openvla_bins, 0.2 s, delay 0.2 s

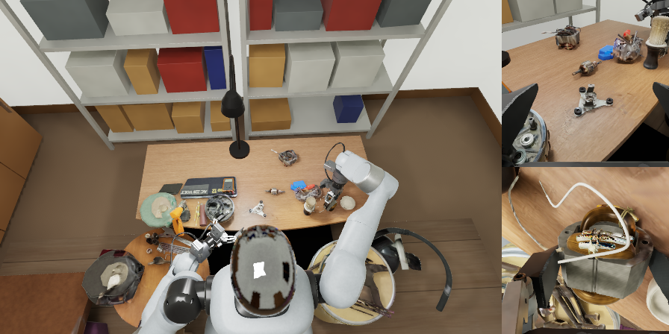R 406 193 1468, -6 74 67, 72 -43 54, 68. L -67 239 1283, 67 -51 53, 73 59 -35, 98. Camera 1556, -1 -50 -86

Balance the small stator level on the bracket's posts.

126 109 115 137 125 132 70 128 128 128 128 128 128 254
